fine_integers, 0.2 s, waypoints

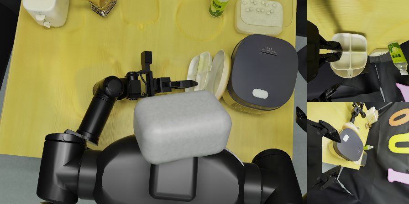R 261 -450 282, 74 30 -60, 38 -92 0, 92. L 330 -100 92, 21 -91 -35, -4 -37 93, 3. Camera 60 37 1268, 16 1 -99, 8 -100 0
26080,-44953,28205,-26145,-5219,-13109,9240,32991,-9952,9195,19324,1016,2314,349

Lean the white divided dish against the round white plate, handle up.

26080,-44954,28205,-26146,-5219,-13109,9240,32567,-12125,8611,19306,983,2262,0
